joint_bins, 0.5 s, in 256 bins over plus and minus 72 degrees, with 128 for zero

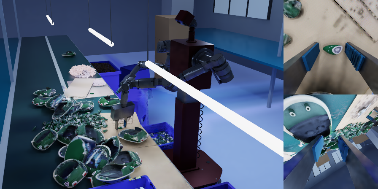R joints 90 -57 77 117 36 -50 31, 397 -365 115, 73 39 -56, -12 88 45, 32. L joints -145 -116 145 -24 -41 66 33, 497 33 20, 6 -24 -97, -97 -25 0, 54. Camera 947 1679 858, -32 -88 -34, -94 34 0

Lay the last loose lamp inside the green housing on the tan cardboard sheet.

128 128 128 128 128 128 128 111 126 128 135 132 121 124 128 166
